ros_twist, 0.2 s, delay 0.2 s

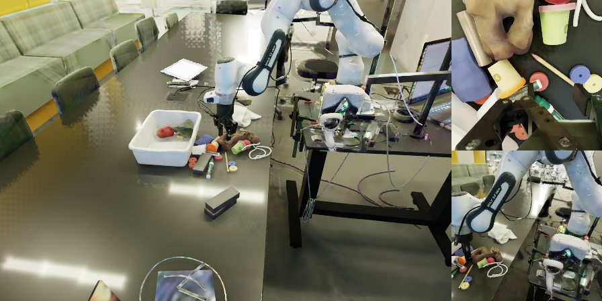R 554 316 114, 1 4 -100, -76 65 2, 51. Camera 386 1437 833, 12 -81 -58, -99 -14 0

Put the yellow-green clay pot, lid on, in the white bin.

twist: {linear: {x: -0.001, y: -0.004, z: -0.009}, angular: {x: 0.00, y: 0.00, z: 0.00}}
gripper: {position: 0.052}
